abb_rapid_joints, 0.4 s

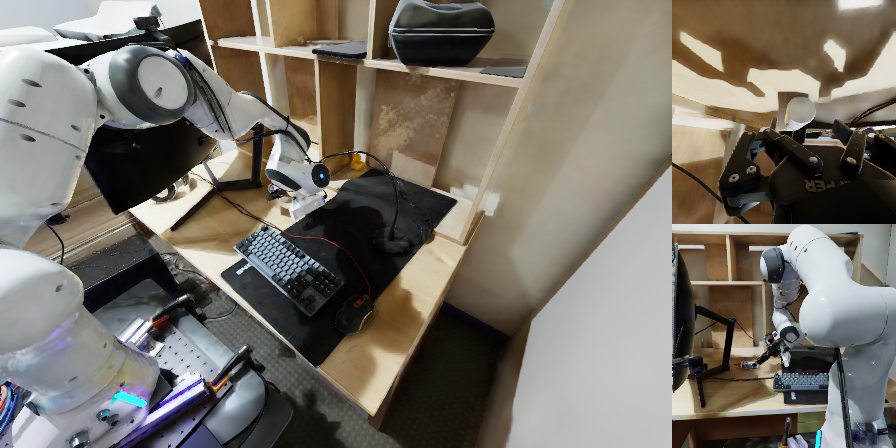R joints 20 50 -17 -96 92 121 -137, 680 224 37, 20 78 -59, -97 25 1, 88. Camera 95 -466 626, 62 44 -65, 58 -82 -1
MoveAbsJ [19.7,50.2,-16.7,-96.2,92.2,120.6,-136.5], vmax, fine, tool0;
g_MoveTo 88.1;

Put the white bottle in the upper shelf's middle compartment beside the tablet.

MoveAbsJ [20.3,52.6,-16.1,-93.9,93.7,122.9,-136.6], vmax, fine, tool0;
g_MoveTo 87.9;
